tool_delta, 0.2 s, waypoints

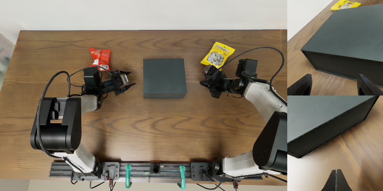R 258 696 307, -57 71 41, 54 -5 84, 0. L -69 690 329, 85 29 45, 38 27 -89, 50. Camera 794, -2 94 34, 100 2 0

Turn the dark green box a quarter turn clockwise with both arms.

R494466527502493505500 L487476516497489492483
